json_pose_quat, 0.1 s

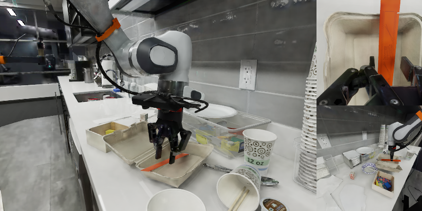R 480 -121 51, -21 -4 -98, -18 98 0, 45. Camera 130 -491 330, 64 73 -23, 75 -67 -2
{"arm": {"position": [0.480, -0.121, 0.051], "rotation": [0.105, 0.090, -0.990, 0.009], "gripper": 0.045}}

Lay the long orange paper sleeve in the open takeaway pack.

{"arm": {"position": [0.480, -0.121, 0.075], "rotation": [0.105, 0.090, -0.990, 0.010]}}
